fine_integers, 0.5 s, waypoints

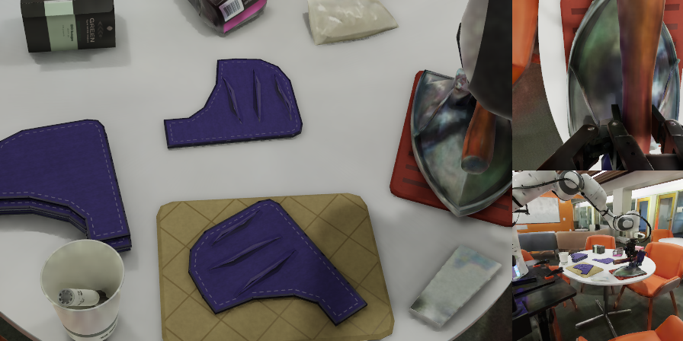R 710 -219 106, 0 1 -100, 35 94 0, 31. Camera -14 191 871, 60 -9 -79, -5 -100 8
71004,-21925,10650,-5616,-30850,-96,3128

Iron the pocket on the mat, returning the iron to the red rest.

72608,-22208,14786,-5714,-31303,82,4
